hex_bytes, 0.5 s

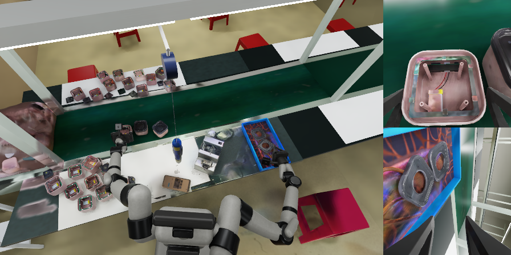R 517 1152 538, -6 42 91, -4 -91 42, 35. L -435 1255 707, -4 56 83, 100 -1 5, 88. Camera 1304, 1 86 51, 100 -2 0

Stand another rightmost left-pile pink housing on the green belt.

80080080080080080099A808803733800800800002
